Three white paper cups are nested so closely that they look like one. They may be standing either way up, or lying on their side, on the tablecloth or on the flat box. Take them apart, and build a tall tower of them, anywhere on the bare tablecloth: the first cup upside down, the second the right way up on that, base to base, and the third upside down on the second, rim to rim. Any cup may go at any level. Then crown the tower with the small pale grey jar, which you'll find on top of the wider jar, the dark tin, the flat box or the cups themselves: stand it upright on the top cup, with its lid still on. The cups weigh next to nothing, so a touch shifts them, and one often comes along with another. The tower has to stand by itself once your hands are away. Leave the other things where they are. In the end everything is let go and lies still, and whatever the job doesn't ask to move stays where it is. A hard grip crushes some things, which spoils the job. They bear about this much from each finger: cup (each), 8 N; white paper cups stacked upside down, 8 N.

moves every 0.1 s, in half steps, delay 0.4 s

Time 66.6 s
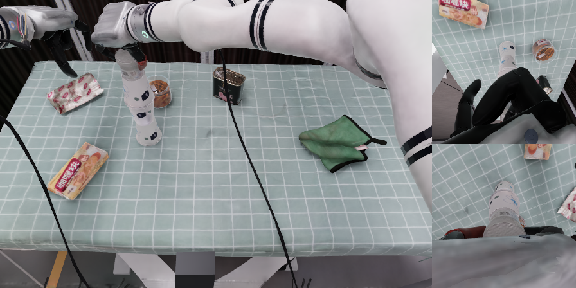C557 R458610374500600503408499539059e542544305 L432610373536593495513500599075e401520284

hold
hold
hold
R501486498
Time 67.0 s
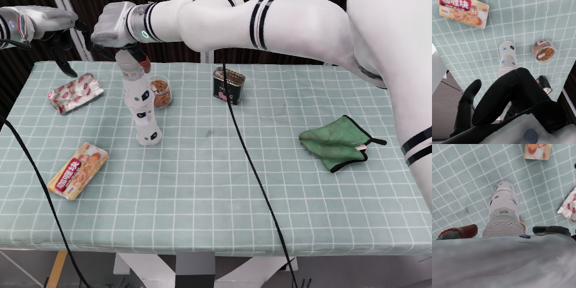C557 R458610374500600503408499539077e542543305 L432610373536593495513500599075e401520284

R501474498
R500450500
R499438496
R524440492
R550452486
R549474494
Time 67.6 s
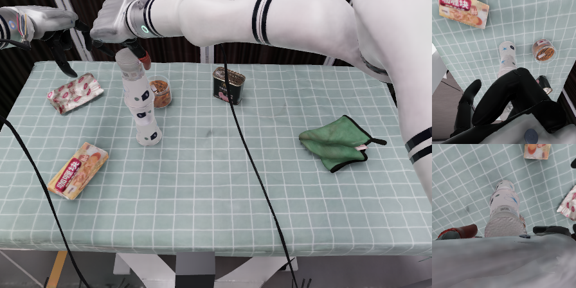C557 R458605374501600503408500539077e544540304 L432610373536593495513500599075e401520284

R530486500
R517496495
R516496497
R515496499
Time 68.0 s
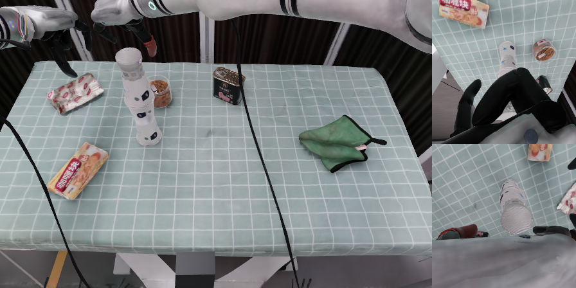C557 R465595372500600504408499539077e549532303 L432610373536593495513500599075e401520284

R515496499
R511496498
R506496500
hold
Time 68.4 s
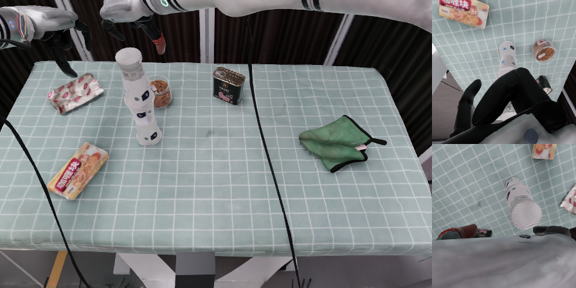C557 R468595371501600503408499539078e553530303 L432610373536593495513500599075e401520284

hold
hold
hold
hold
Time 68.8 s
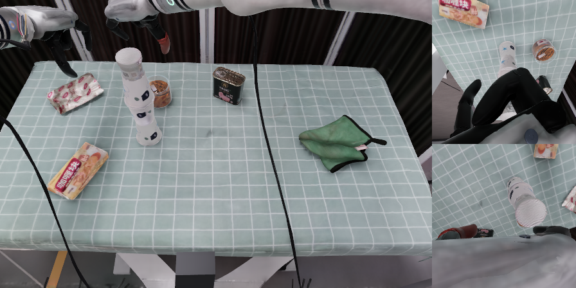C557 R469594371500600503408499539078e555529302 L432610373536593495513500599076e401520284

hold
hold
hold
hold
